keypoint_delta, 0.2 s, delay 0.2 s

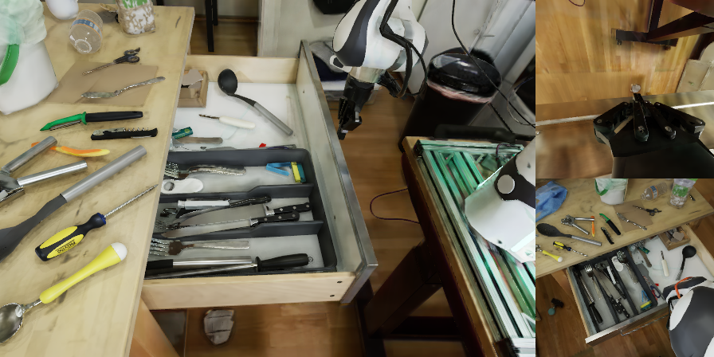R 237 576 666, -13 98 -17, 7 -16 -99, 0. Camera 666, 5 76 65, 100 -6 0

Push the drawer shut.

R487499498501500505501499496
